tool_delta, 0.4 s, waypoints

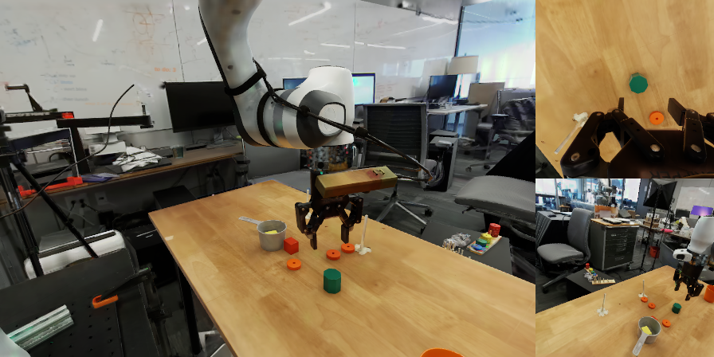R 116 312 497, 2 100 -2, -97 1 -24, 70. Camera 425, -2 31 95, 100 5 0

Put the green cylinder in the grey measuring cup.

R514496533499498498499
